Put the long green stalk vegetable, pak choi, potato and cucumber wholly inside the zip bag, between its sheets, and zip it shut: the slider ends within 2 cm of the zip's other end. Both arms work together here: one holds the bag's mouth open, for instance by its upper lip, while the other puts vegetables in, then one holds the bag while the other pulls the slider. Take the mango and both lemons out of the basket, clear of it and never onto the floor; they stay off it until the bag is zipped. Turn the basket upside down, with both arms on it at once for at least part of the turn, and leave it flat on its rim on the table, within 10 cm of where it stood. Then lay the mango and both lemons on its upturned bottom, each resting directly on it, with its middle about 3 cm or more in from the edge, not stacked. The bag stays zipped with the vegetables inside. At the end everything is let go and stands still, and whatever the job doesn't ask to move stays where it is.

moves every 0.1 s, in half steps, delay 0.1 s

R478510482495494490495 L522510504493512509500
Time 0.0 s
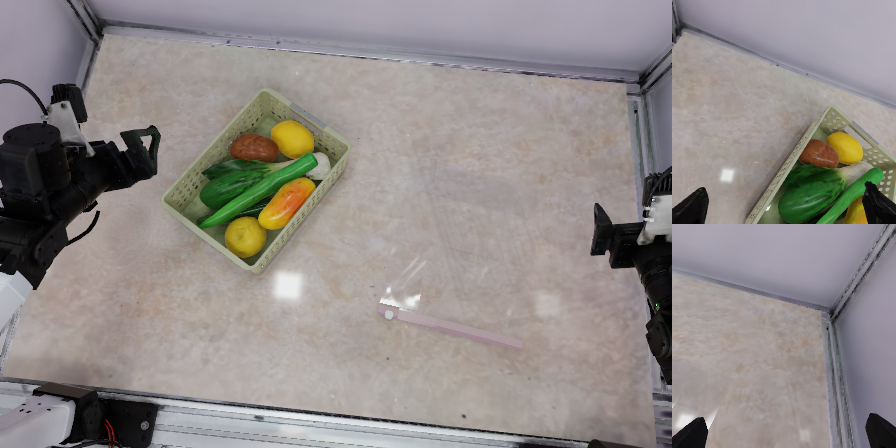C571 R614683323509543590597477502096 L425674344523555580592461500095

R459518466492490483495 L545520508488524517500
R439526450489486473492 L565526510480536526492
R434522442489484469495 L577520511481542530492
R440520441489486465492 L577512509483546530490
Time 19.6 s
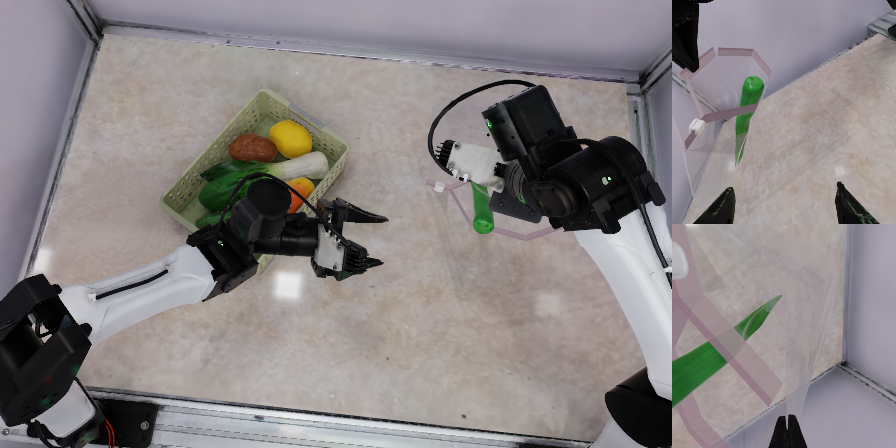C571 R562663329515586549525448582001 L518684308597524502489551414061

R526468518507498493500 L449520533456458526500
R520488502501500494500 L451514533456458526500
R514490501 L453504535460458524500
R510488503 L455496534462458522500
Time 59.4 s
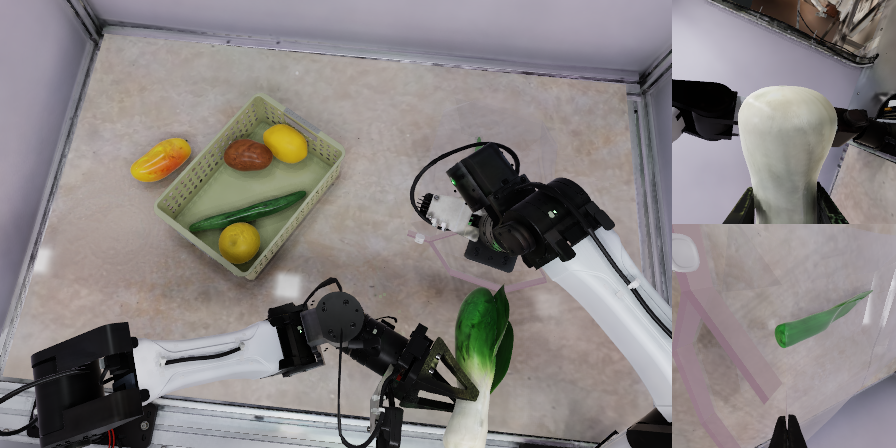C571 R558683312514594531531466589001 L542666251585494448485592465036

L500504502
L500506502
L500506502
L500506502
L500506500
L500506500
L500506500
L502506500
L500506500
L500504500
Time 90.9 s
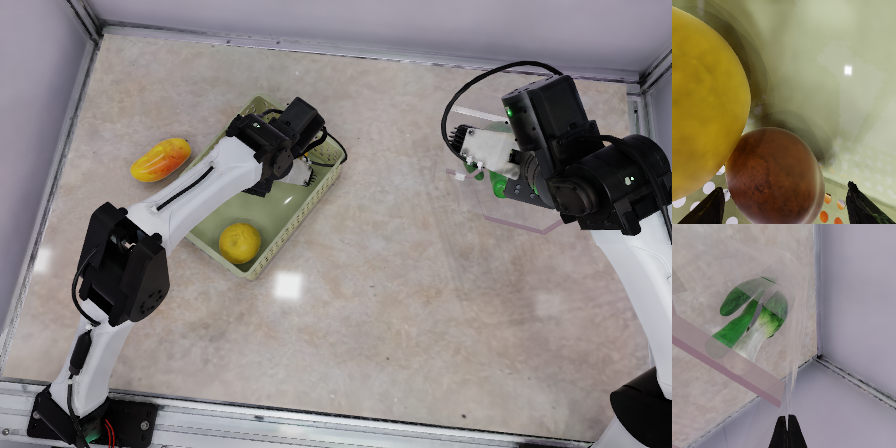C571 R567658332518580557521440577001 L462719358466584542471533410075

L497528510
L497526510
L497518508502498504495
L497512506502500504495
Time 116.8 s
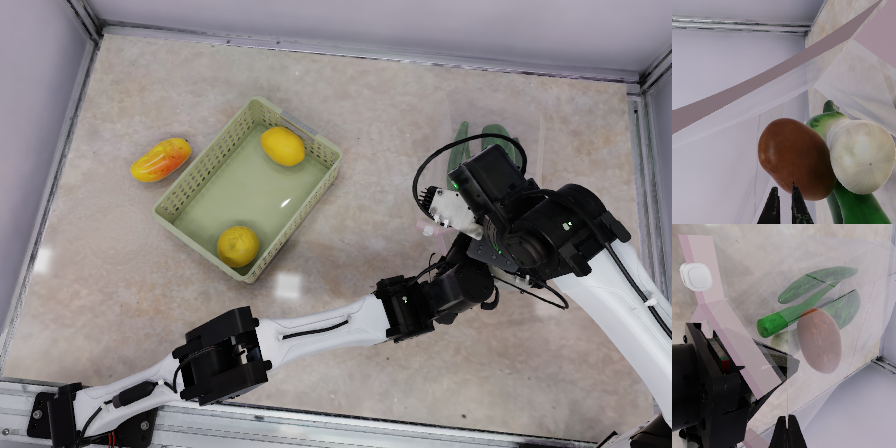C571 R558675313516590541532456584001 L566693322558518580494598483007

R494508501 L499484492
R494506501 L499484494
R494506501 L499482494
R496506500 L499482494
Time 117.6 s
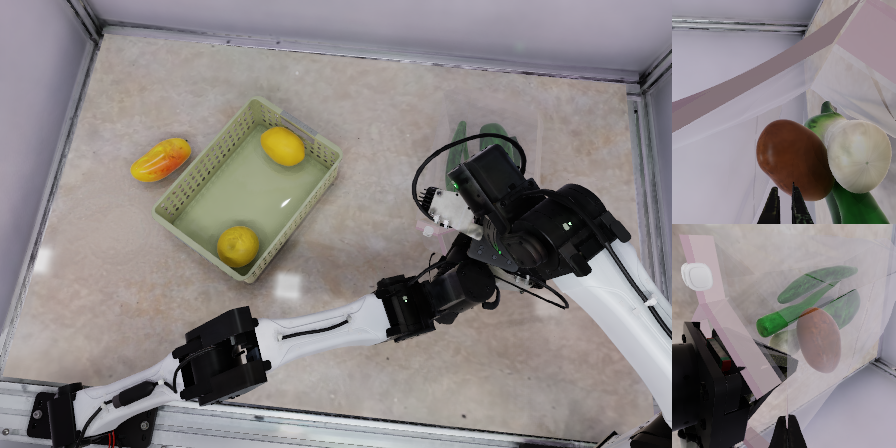C571 R558675313516590541531456585001 L566694322557519580492598482007

R496506500 L499484494
R496506500 L497472490502498496500
R496506500 L495460486501498492500
R496504500 L492450481501500488500
L492440475501502486500
L487434467501504486500
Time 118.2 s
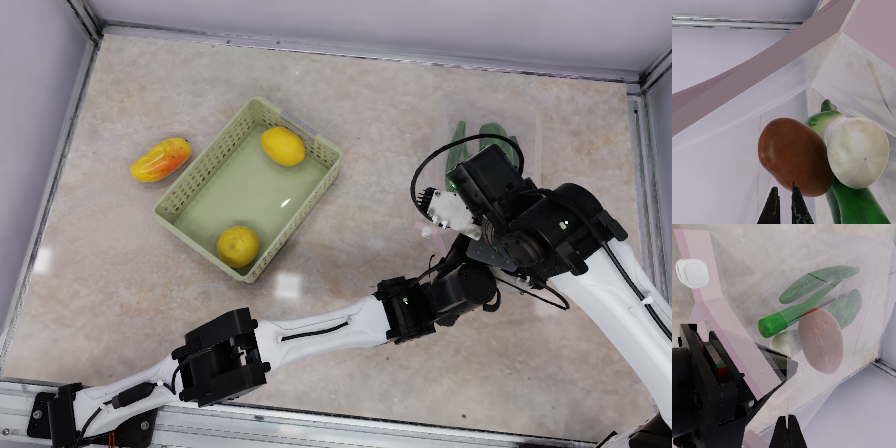C571 R557675313516590540530457585001 L565693321557520580492598482007

L485432465499506486500
L482436464499508486500
R491498507503502508500 L490444457497512486500
R492498505503502506500 L494450458497512486500
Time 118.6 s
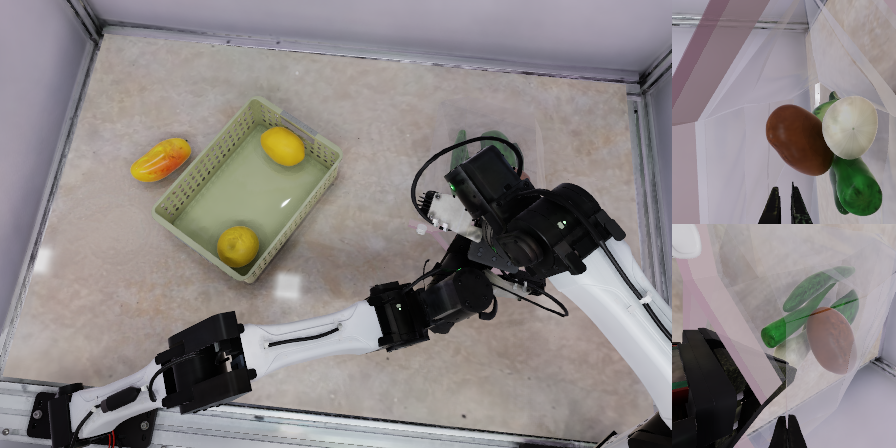C571 R558676312518590539528457586001 L562687318557520580492598481006

R492498505503502508500 L498462462497512486500
R492498505503502508500 L503478464495512488500
R490498505503502508500 L505490463495514490500
R490498505503502508500 L506492461495514492500
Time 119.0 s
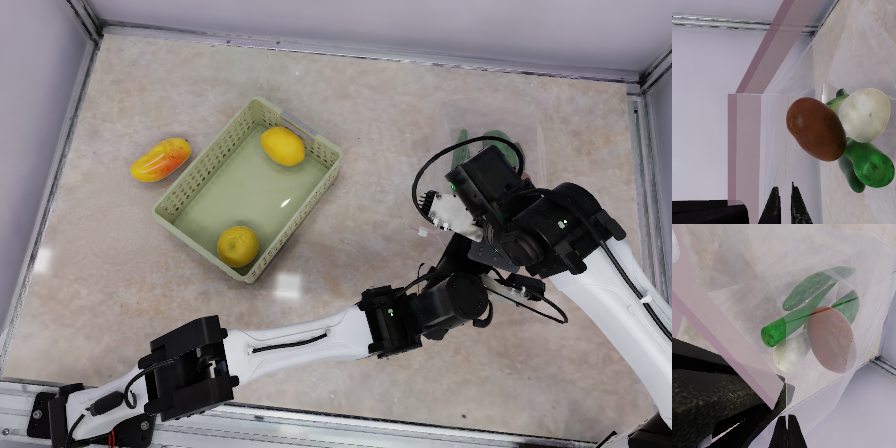C571 R559676312518590539528457586001 L559682315558519579494598480006

R490498503503502506500 L506492459495516492500
R490498503503500506500 L508492455493516493500
R492498505 L510496459493516493500
R494498505 L514498460495516492500
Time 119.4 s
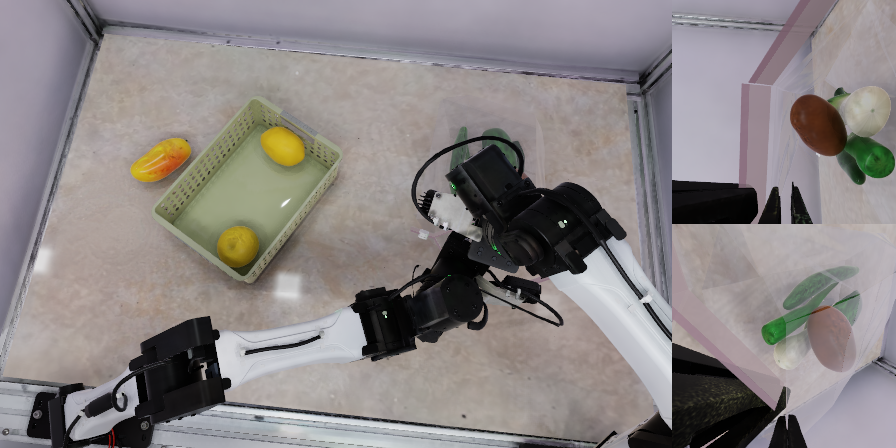C571 R558676312517591539530458586001 L558681314558520579495598479006

R496496504 L518498462495516492500
R496496504 L518498462497516494500
R496496502 L521498464497516492500
R496496502 L521498464497516492500
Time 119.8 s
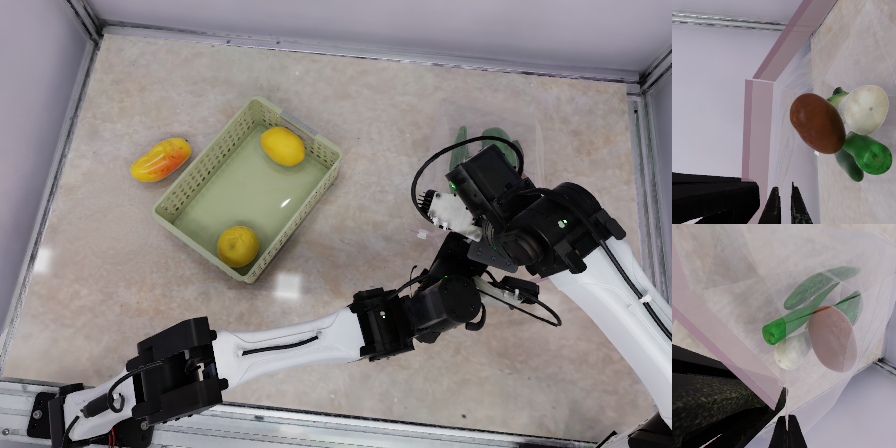C571 R558676312517591539530458586001 L557681314558520579495598479006

R496496502 L521498464497516494500
R496496502 L521498470497514494500
R496496502 L516498476498510496500
R496496504 L514498481498508496500
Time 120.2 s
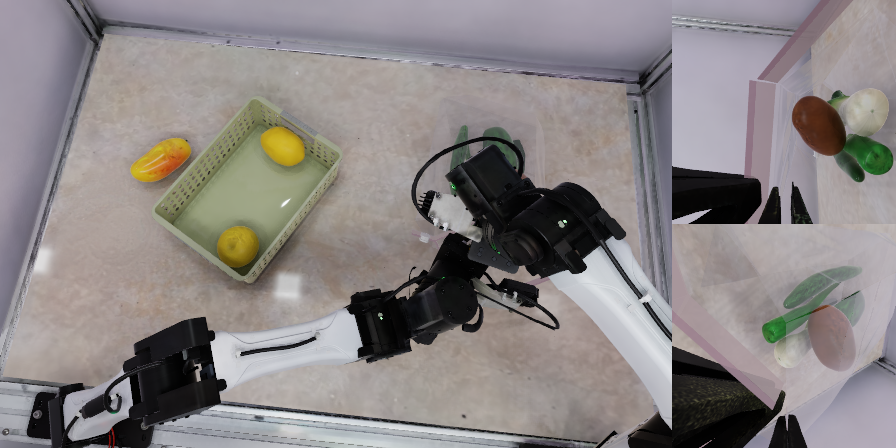C571 R558676312517591538529458586001 L557681313560520577496597478006

R494494505 L511498487
R494494505 L507500491
R494496505 L502500496
R497496506
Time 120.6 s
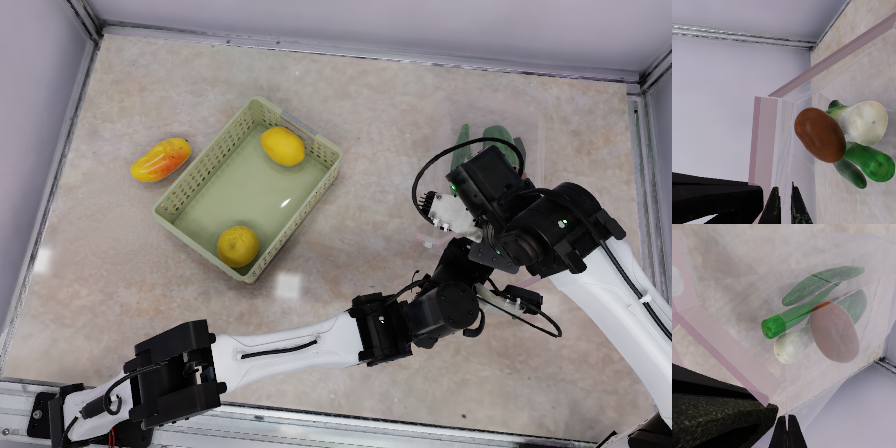C571 R558676312517591538529459586001 L559681310563519575497597477006

R497496506
R497496506
R496496504
R496496502
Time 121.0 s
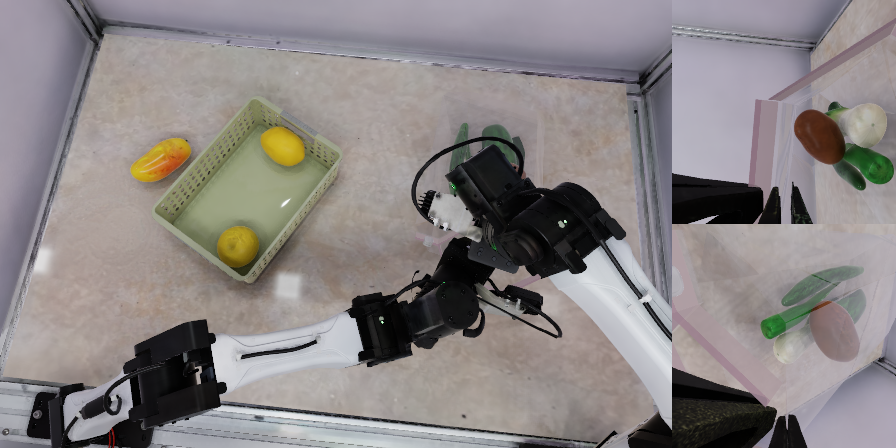C571 R558676312517591538530458586001 L559681310563519575497597477006

R498496502
hold
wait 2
L486504477
L469506453
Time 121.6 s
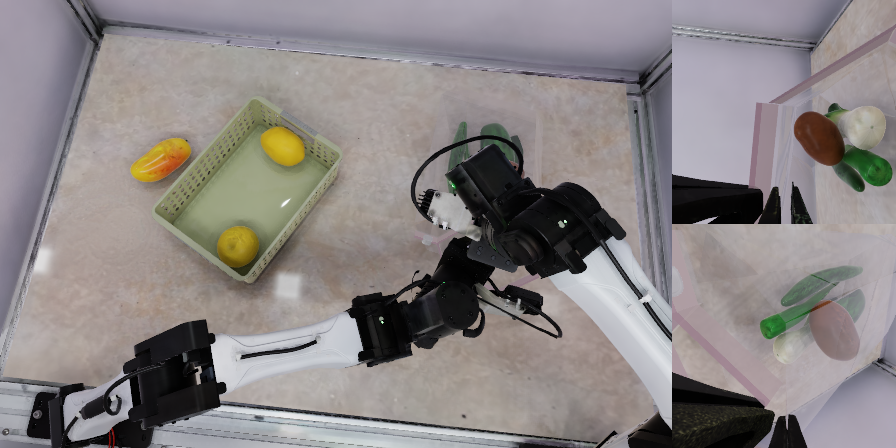C571 R558676313517591539530458586001 L559681310563519575497597477006

L457506432
L454500424
L447492435500496498500
L439494448500494500500
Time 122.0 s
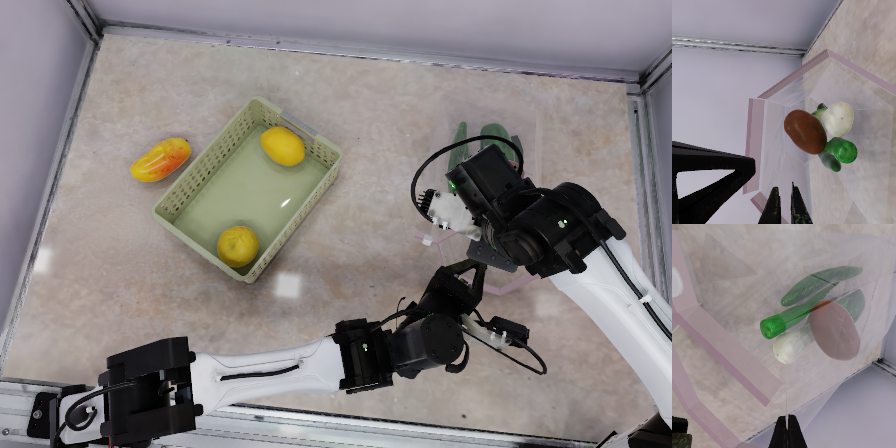C571 R558676313517591539530458586001 L553681298566521572494597477006

L428492463496492502500
L423488471494492505500
L416496488491494509500
L412508500489496515500
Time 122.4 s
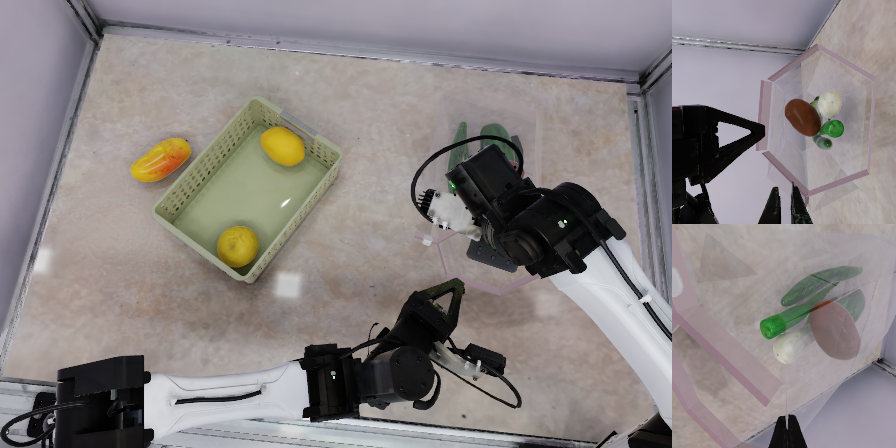C571 R558676313517591539530458586001 L543676290566522572495597475006

L409530519486496523500
L413546533485500528500
L418558544481502532500
L417566552479502534500
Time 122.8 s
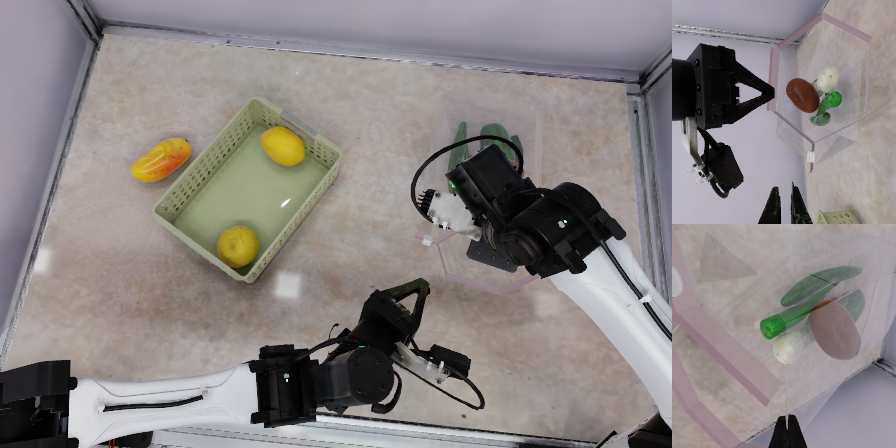C571 R558676313517591539530458586001 L529673290565527571492595471006

L420564550479504534500
L422566544477508532500
L424566546477508534500
L426568547477510534500
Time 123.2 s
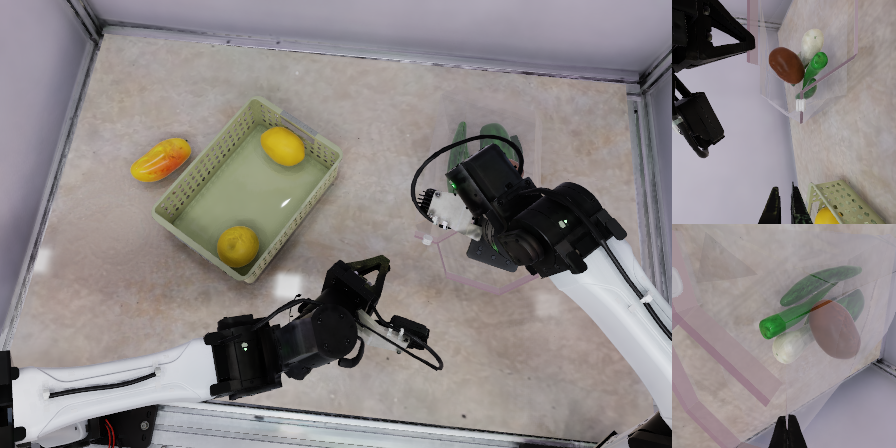C571 R558676313516591539530458586001 L517675299562539568483591463006

L431568551477510534510
L433572553477512536510
L437570554477512536514
L439568556477514536508
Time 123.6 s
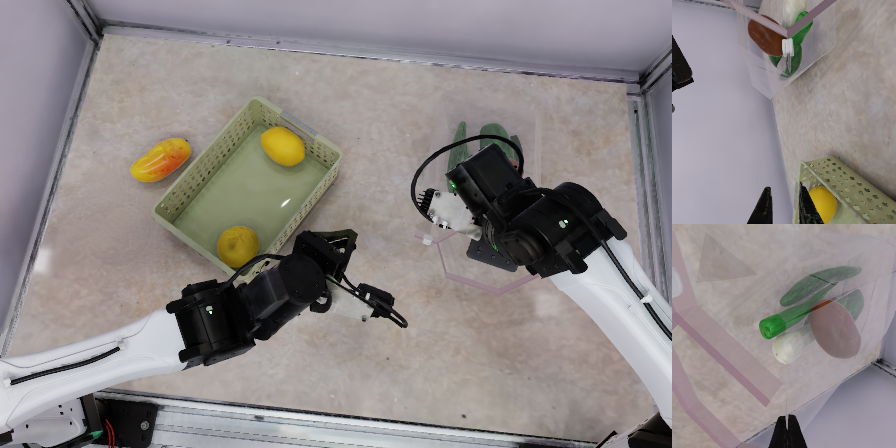C571 R558676313516591539530458586001 L506678308559550564475586455017

L445560560477514534514
L452546563479514530510
L458540566480516526516
L460552568479516528510
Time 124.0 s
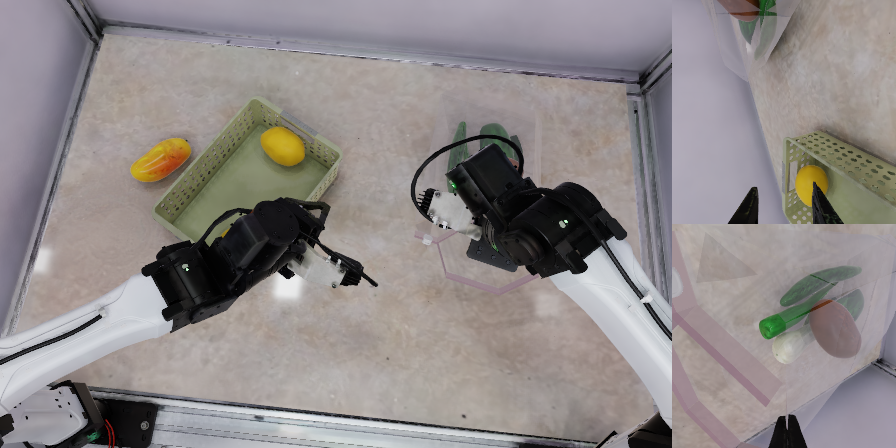C571 R558676313516591539530458586001 L496681318554561558466579449034

L458566566475516533515
L458568566475516533509
L458564564475516531515
L454562565475516529510
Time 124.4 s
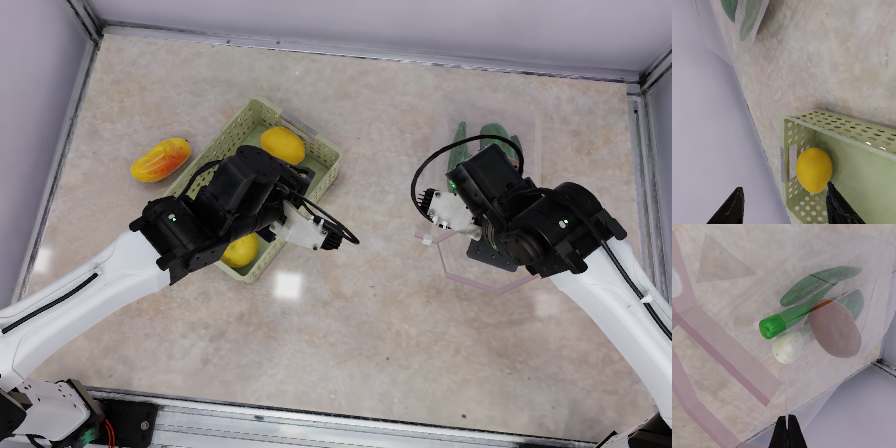C571 R558676313516591539530458586001 L489683330550569553459572445051

L452562565473516529516
L452564565473516529510
L450568561471516529515
L449572557471516529509
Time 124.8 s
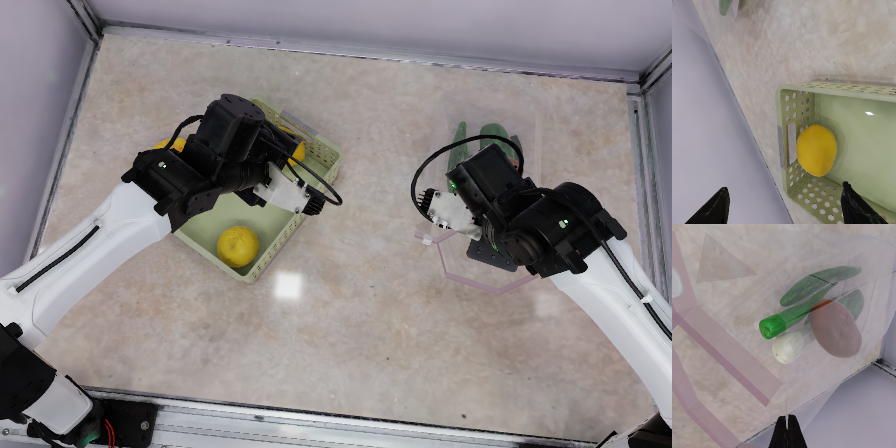C571 R558676313516591539530458586001 L482684343545576547452565441070

L461568534472514525506
L462572526474514523507
L466574517474514521507
L466572521474512519500
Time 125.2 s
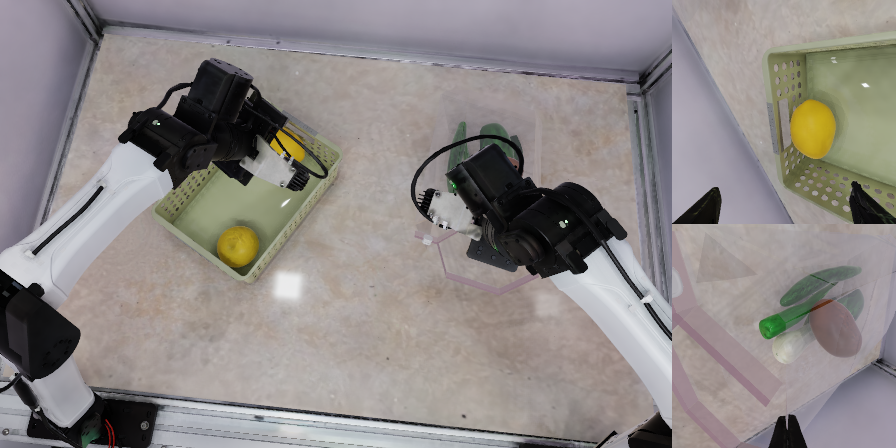C571 R558676313516591539530458586001 L476688351539582542445557439081

L473568517477510516500
L473570509477508514500
L478568502479508512500
L482566504481508512500
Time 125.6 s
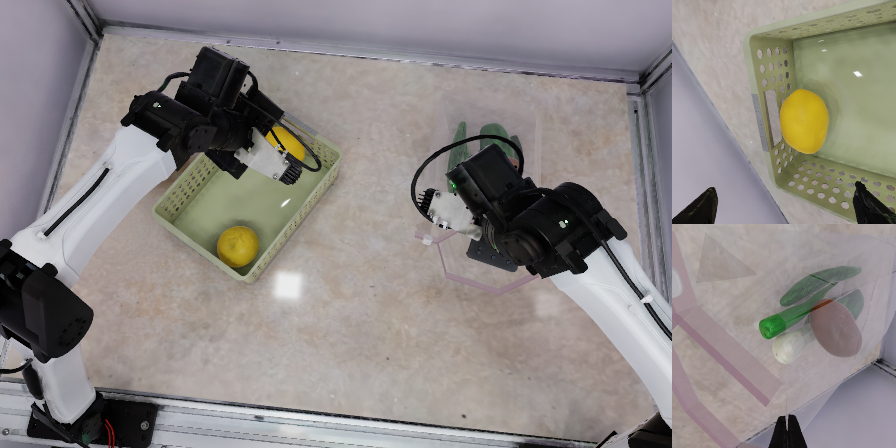C571 R558676313516591539530458586001 L473691355536586537442552437083

L482564506481508510500
L482562506483506510500
L482562506483506510500
L482560504483506510500
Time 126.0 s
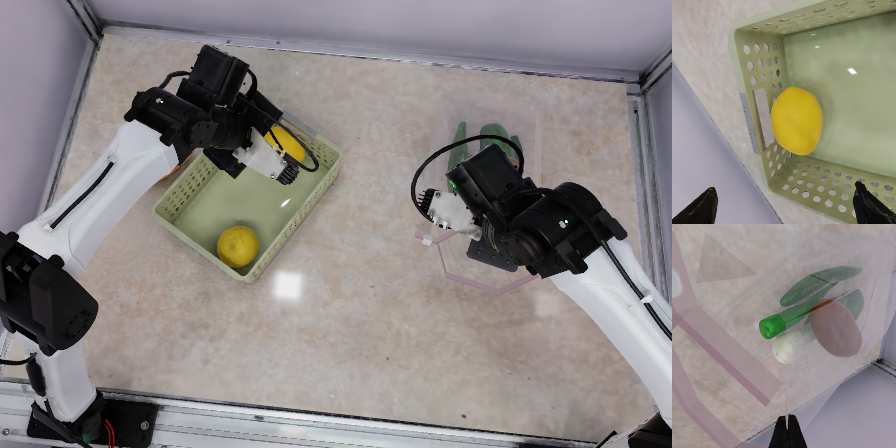C571 R558676313516591539530458586001 L472694356535587535440549437083

L484560504483506510500
L484556502483506508500
L488552499485506508500
L490548499485506508500
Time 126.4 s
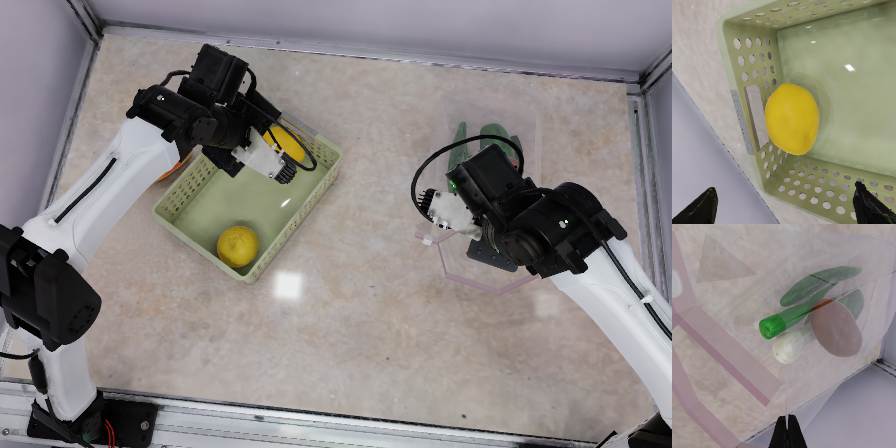C571 R558676313516591539530458586001 L470696357533588534439547437083

L492546497484504506500
L492546497484504506500
L491546495484504506500
L492544497486504505500
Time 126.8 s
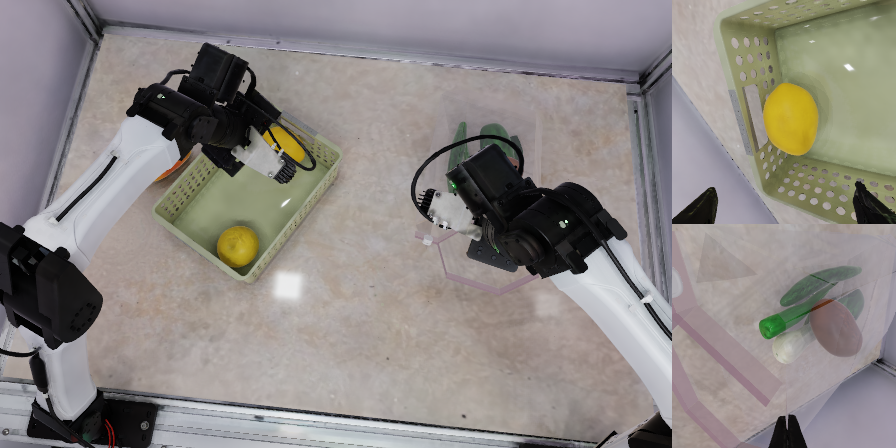C571 R558676313516591539530458586001 L470698357533589532438546437083

L493530495490502505500
L498510496
L502496498
L502492502
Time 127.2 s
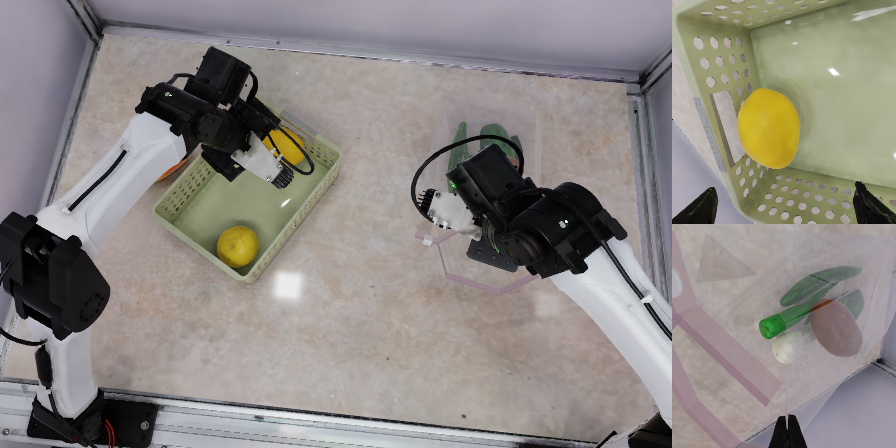C571 R558676313516591539530458586001 L469703356531591526436540435083

L502494502
L502496502
L502496500
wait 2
L509522509498488498500
L518546520496476496500
L525570528495470494500
L527586532494468497500
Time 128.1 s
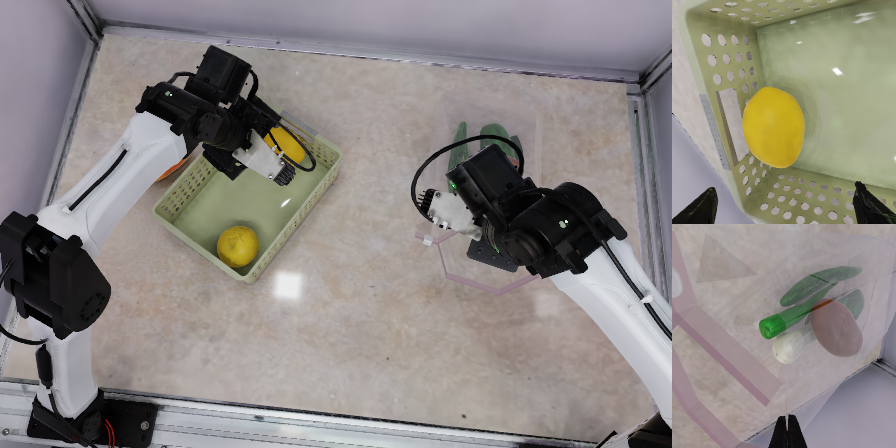C571 R558676313516591539530458586001 L470704358531591527439541432083

L520572524496474498500
L516562521498482500500
L512552519502486502500
L512552519502490502500
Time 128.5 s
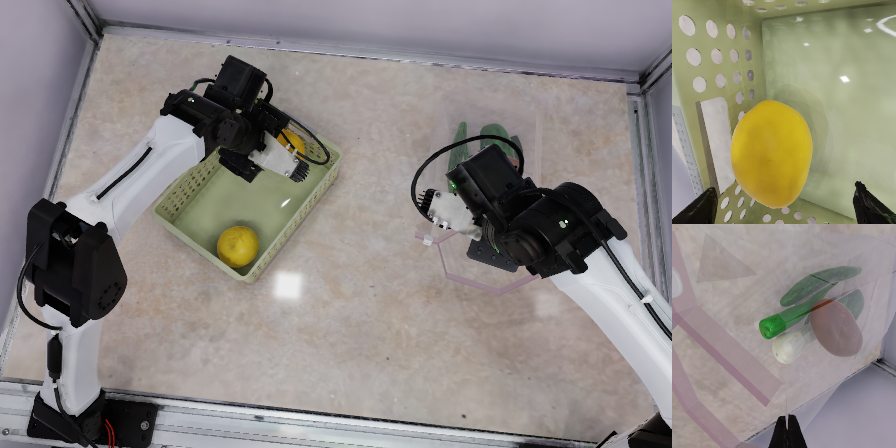C571 R558676313516591539530458586001 L473713361531591528447541426083

L509548513500492504500
L507548509500494504500
L507540507500494504500
L507536509500494504500
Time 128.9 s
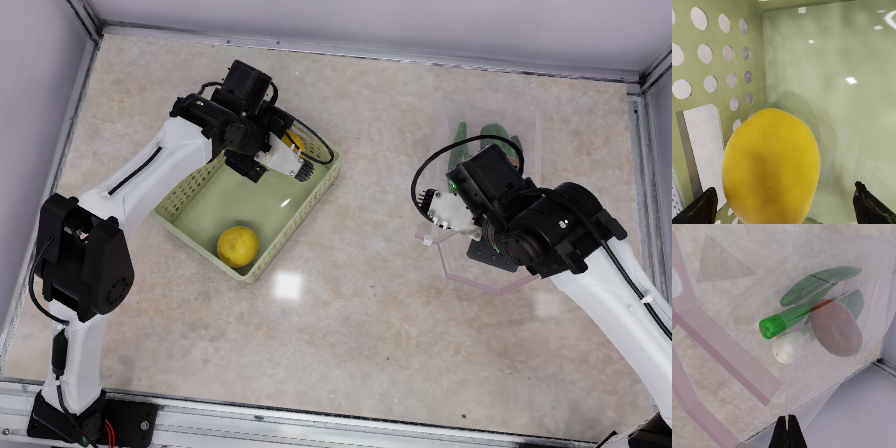C571 R558676313516591539530458586001 L474717363531591529448541425083

L507538507500494504500
L507540507500494504500
L507534509500494504500
L507530509502494504500
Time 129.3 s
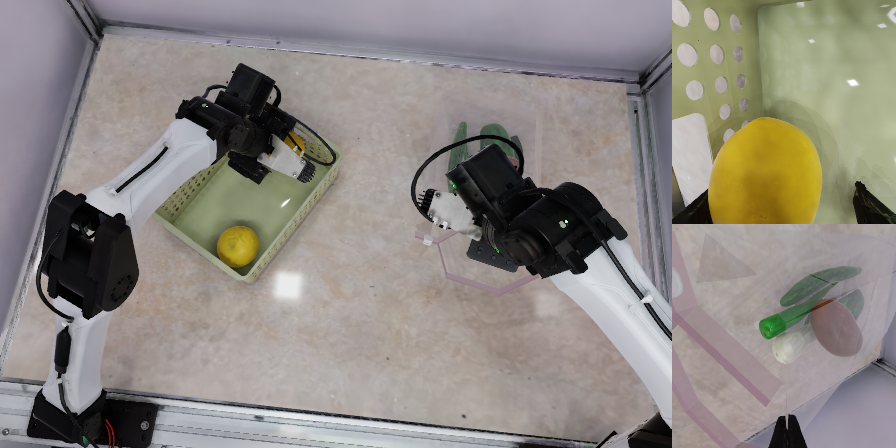C571 R558676313516591539530458586001 L475721363531591528448541425083

L505524508502496504495
L503522506500496504495
L502522504500496504492
L500524500498496504492
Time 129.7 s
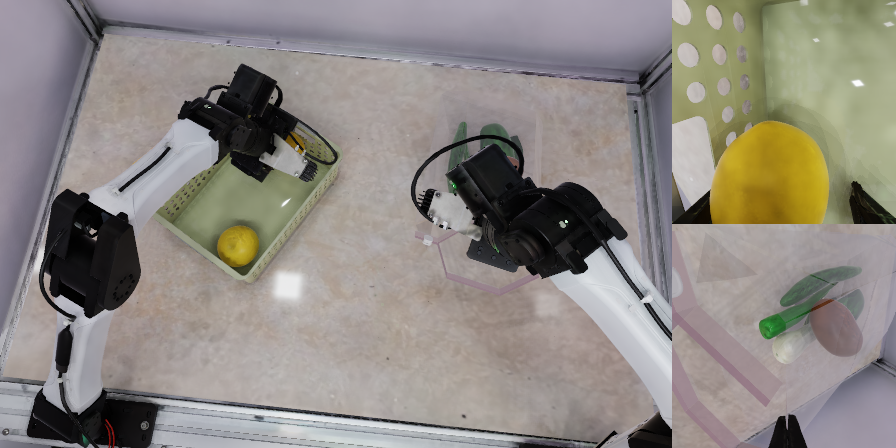C571 R558676313516591539530458586001 L476721364531590529448542425078

L500524500498496504492
L498524498497496506492
L498526496497496506492
L495526494497496506492
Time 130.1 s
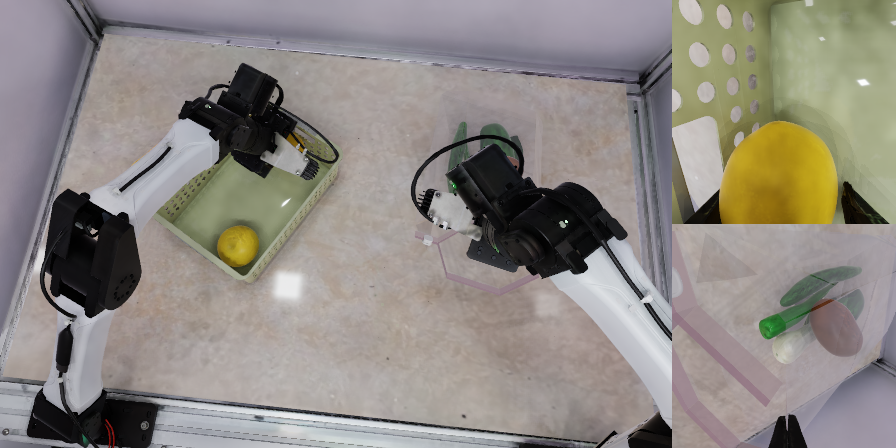C571 R558676313516591539530458586001 L477721365531590531449544426067

L493526491494496505492
L493526491494498505492
L491526489492498505492
L491526487492500505492
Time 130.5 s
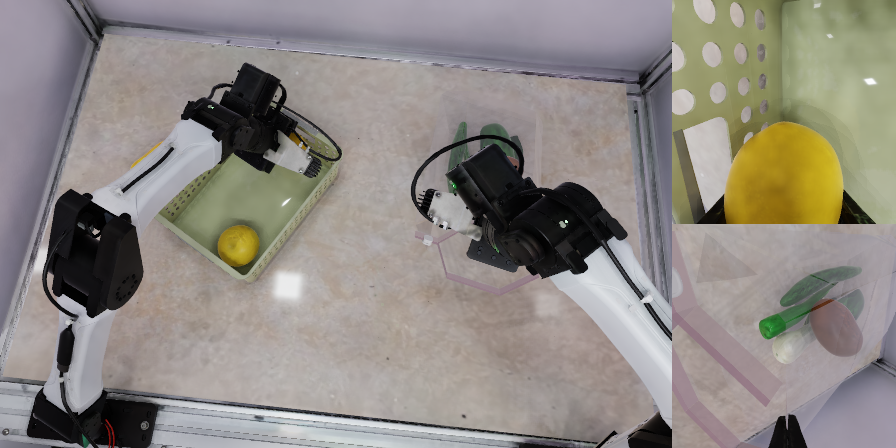C571 R558676313516591539530458586001 L477720367531589533450545426057

L489526485490500505492
L489526485490500505492
L488528483490500505495
L488526483490500505495
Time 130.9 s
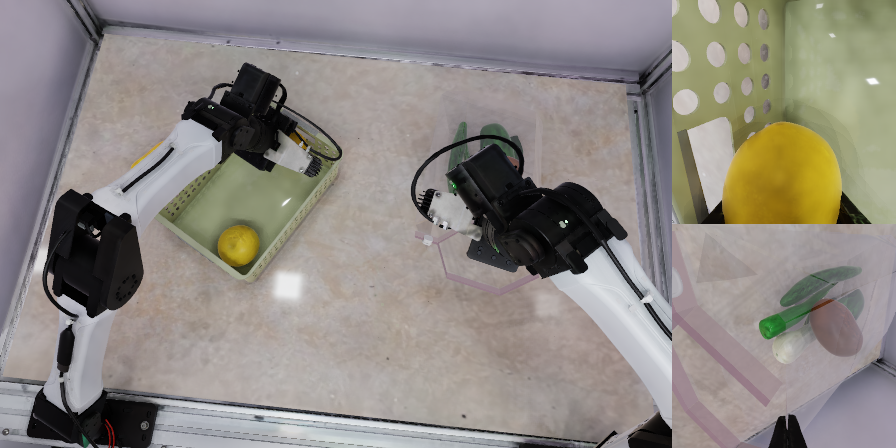C571 R558676313516591539530458586001 L478720367531589534450546426055

L488528483490500505506
L488528483490500505500
L488528483490500505500
L488528483490500505500
L488528483490500505500
L488528483490500505500
L488528483490500505500
L488526483490500505500
L488528483490500505500
L488528483490500505500
L488528483490500505500
L488528483490500505500
L488528483490500505500
R508518501506492499500 L475508468490500505500
R518536502514482497500 L459490454490500505500
R522548504516476496500 L455462450491500507500
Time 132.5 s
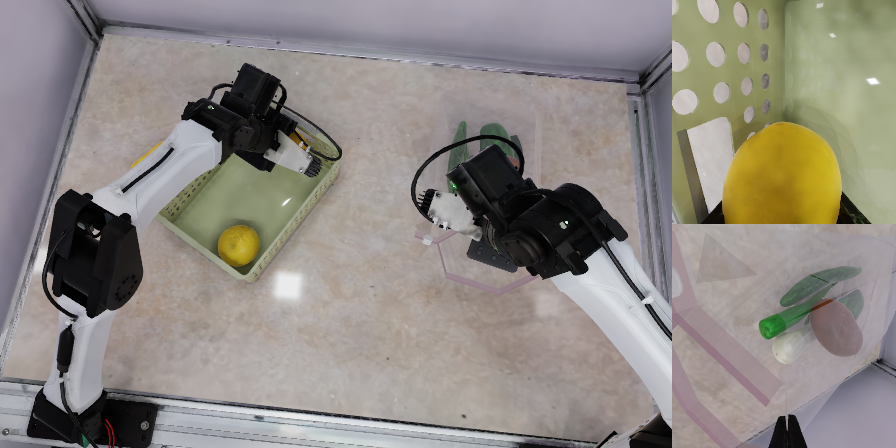C571 R558677312516590540529457586001 L477720367532588535450546427055

R521544512520472496500 L455432448489500507500
R511536527522472496500 L466402459490500505500
R507542529524472496500 L469372469
R507546527524474494500 L472344481504498498500
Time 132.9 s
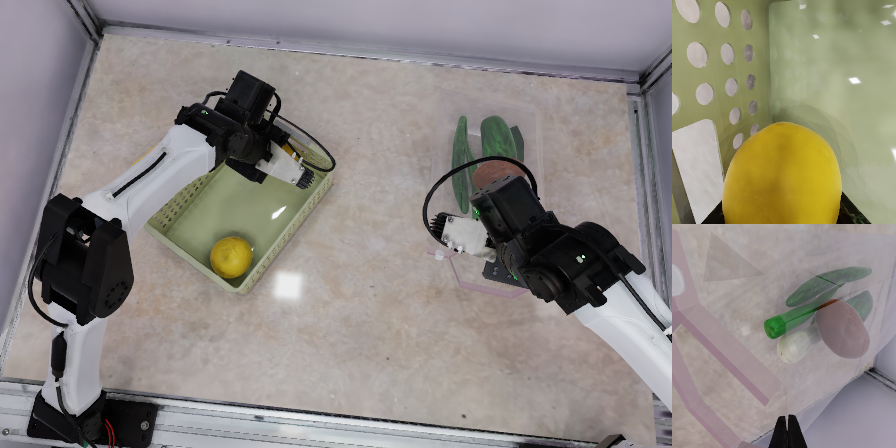C571 R563683310512588547520452585001 L473721359526593526448537423054

R502534524520480496500 L482346498513498493500
R496516524514486497500 L491360509519498488500
R494508525514490499500 L491374511519498488500
R500526520516490496500 L470380505515488489500
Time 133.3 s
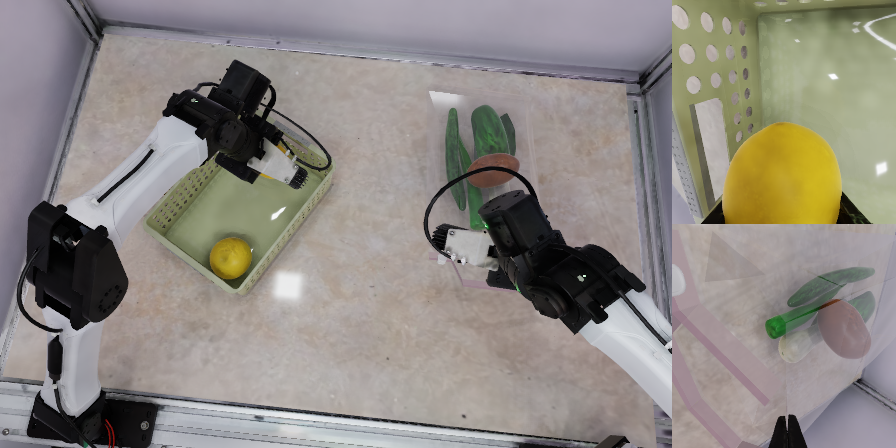C571 R564688312509584553512446583001 L470713355523595522447531421054

R509548515520488494500 L450372499511476489500
R513560513521490492500 L429374493511464489500
R510558519527492493500 L416384486509458489500
R504552526532496495500 L411406476505454491500
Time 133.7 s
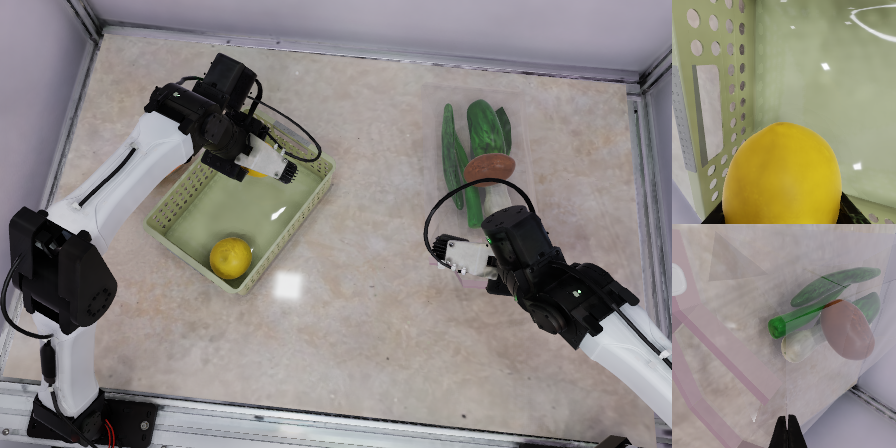C571 R566695311507581558508442581001 L463707353520596522456529415054

R503550528534498495500 L413424474501454492500
R501530526528498497500 L415432476499452494500
R498510524522500498500 L415434476501452494500
R494496521516498498500 L415430476501452494500
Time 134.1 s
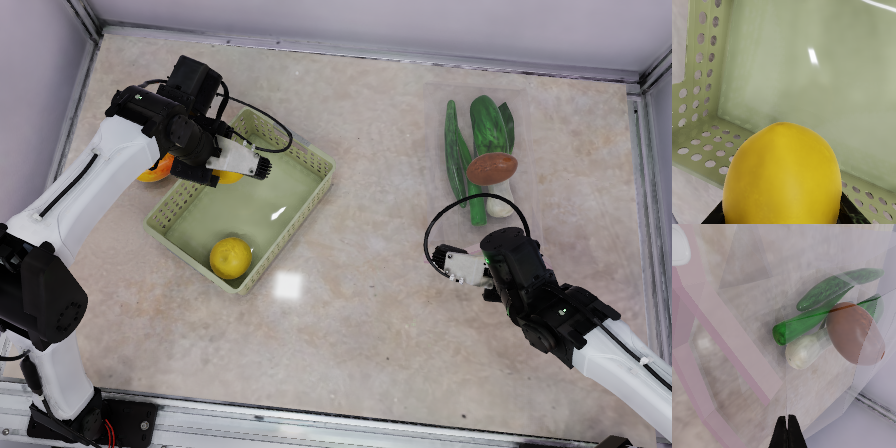C571 R567703312508575566506434575001 L450705348513597519476522405054

R495494515512500497500 L413430474503452494500
R499502508506498495500 L411432474501452494500
R500506504 L409438473502452496500
R500508500 L409442469500452496500
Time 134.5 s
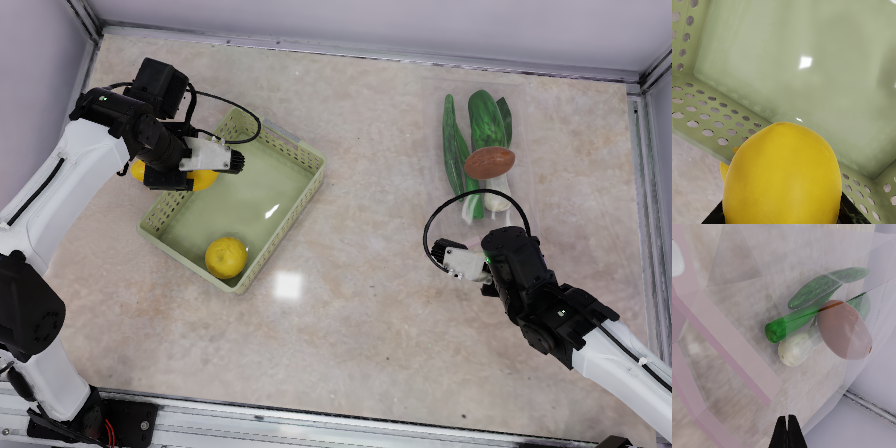C571 R567701315507571570507430571001 L438703344509598515498515401054

R500510498 L410446466498452498500
R500510498 L410446464498452498500
R500508498 L410448464498454500500
R500506498 L410450462498454500500
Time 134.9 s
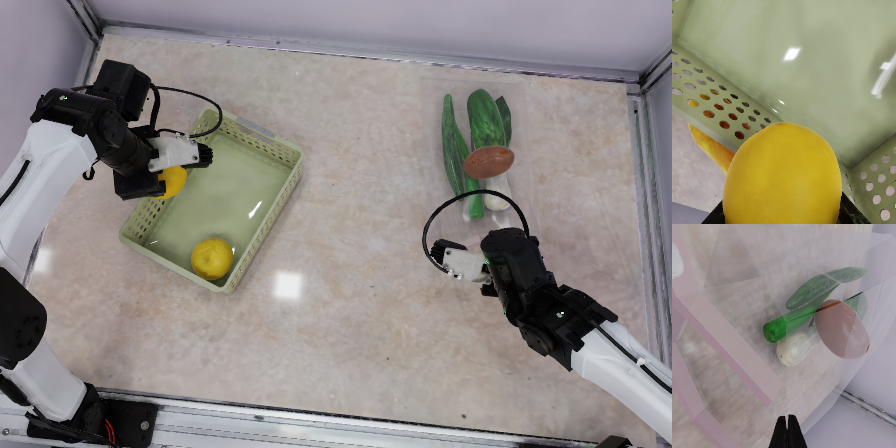C571 R567702315508570571505429570001 L425703340504599510521508403054

R500508498 L410450460498454500500
R500508498 L410452460498454500500
R500506498 L410452458496454500500
R500506498 L412462458496454500500
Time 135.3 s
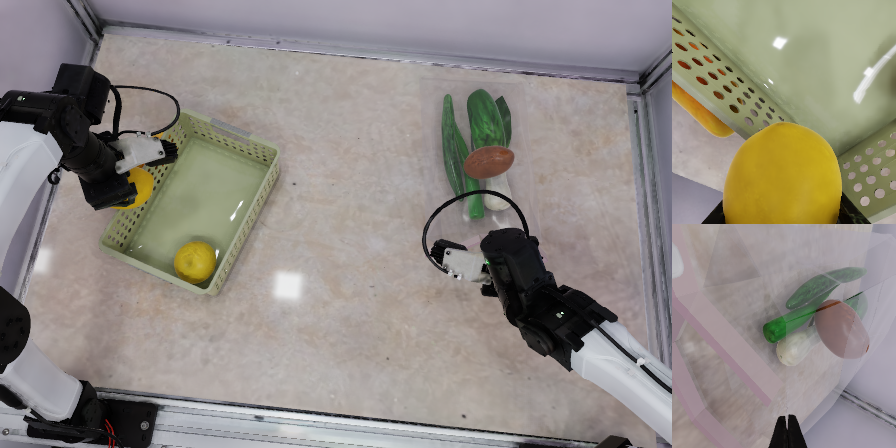C571 R567702315508570571505429570001 L412702335502600503543502410054

R500506498 L416470460496456500500
R500504498 L432494464498464502500
L445518469500472502500
L466546477502484502500
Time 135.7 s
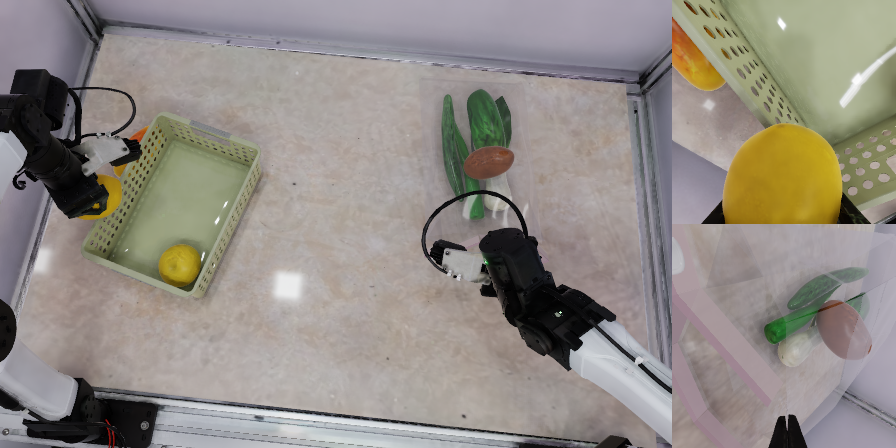C571 R567702315508571570505429571001 L401702330502600499561498421054

L474570484500490502500
L481590486496494502500
L485608487492496503500
L489614487488498503500
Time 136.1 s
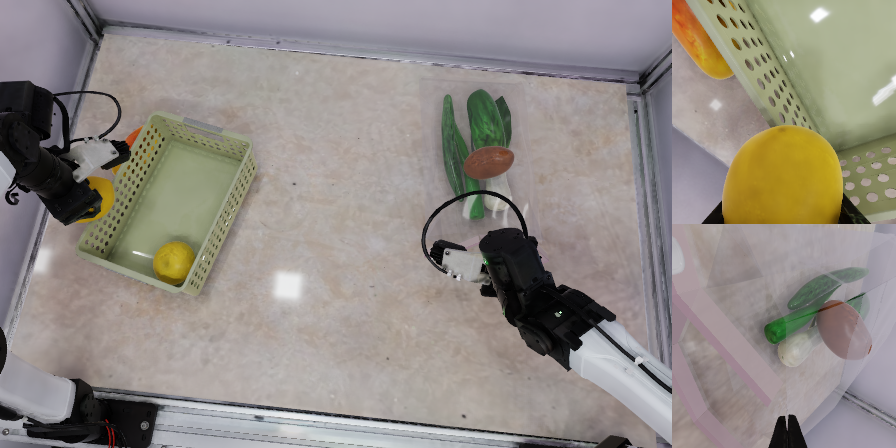C571 R567702315508571570505429571001 L397703330500600507565505424054

L496628482484500500500
L521624472479504490500
L522580478487504489500
L511522509508502495522
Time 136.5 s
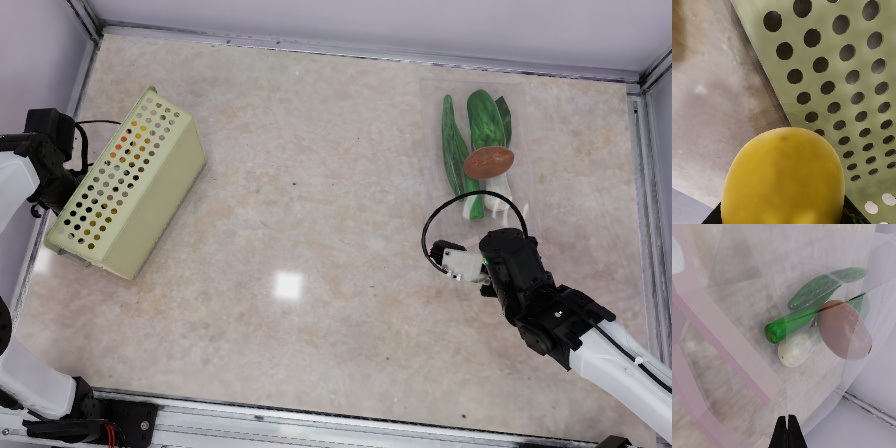C571 R567702315508571570505429571001 L395721326498600495567498426054

L509512513510502495522
L509508513510502495516
L508486521514502495500
L507472527518502496500
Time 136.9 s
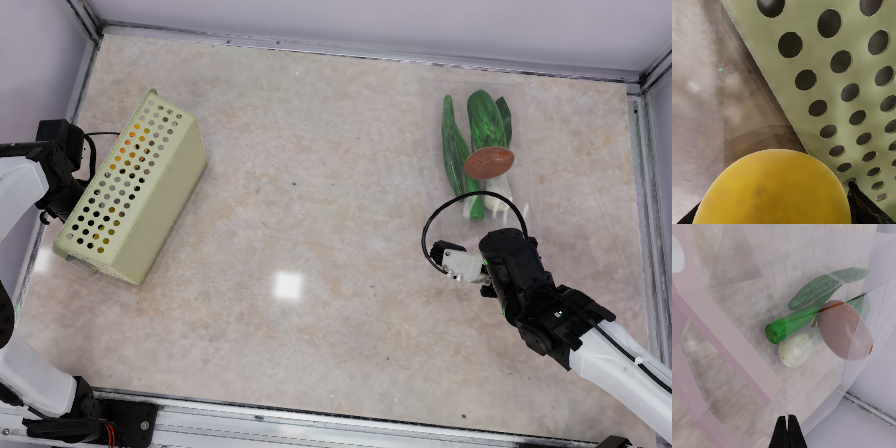C571 R567702315508571570504430571001 L395727324498600492567495426075

L508472525516502496500
L508442523516502496500
L508412519514502497500
L506386518512502497500
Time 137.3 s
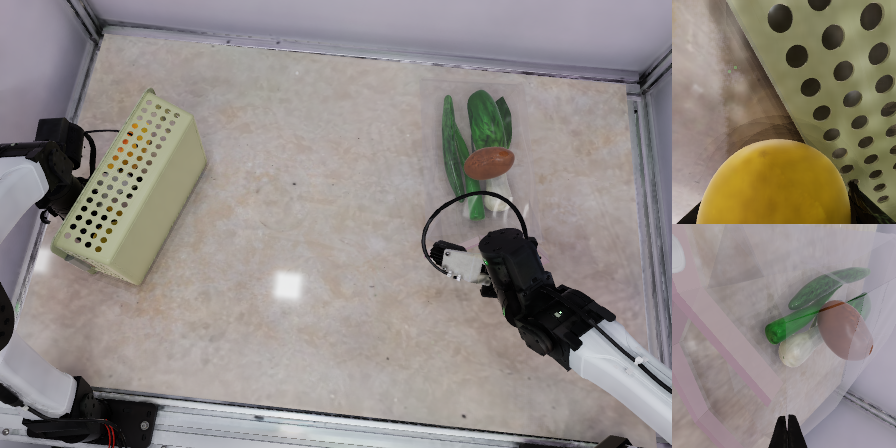C571 R567702315508571570505430571001 L395726326498600495566497425075

L505376510508502497500
L506382495
L506402483494502497500
L530416479491498495500
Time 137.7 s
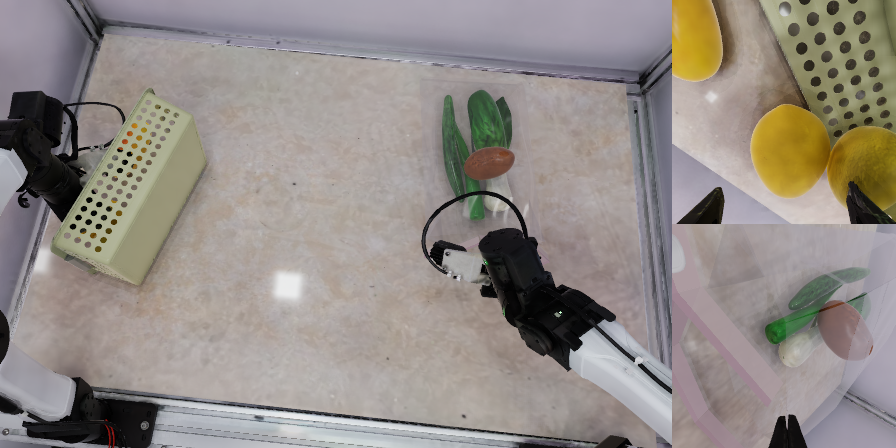C571 R567702315508571570505430571001 L396710330499600502566502425075

L552426477489494493500
L576446475489490493505
L588460475489486491505
L588476475489482491506
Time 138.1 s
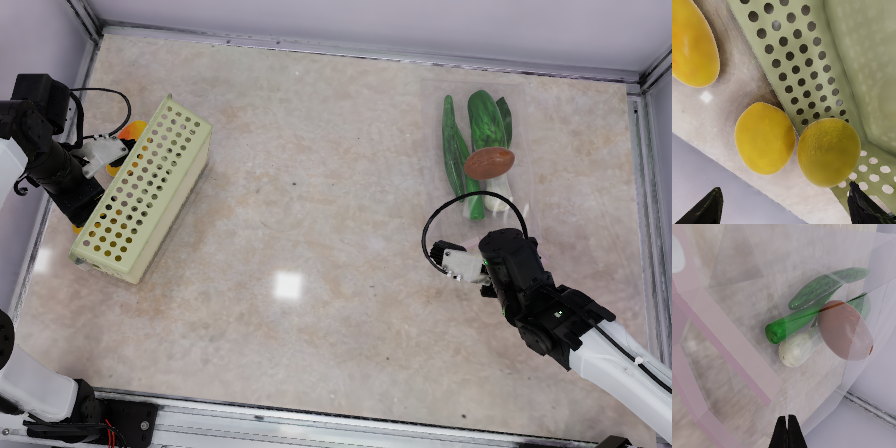C571 R567702314508571570505430571001 L403701329500600499566499425078

L586482478491478491500
L585484484491476491505
L587486488491476491500
L587486490491476491500
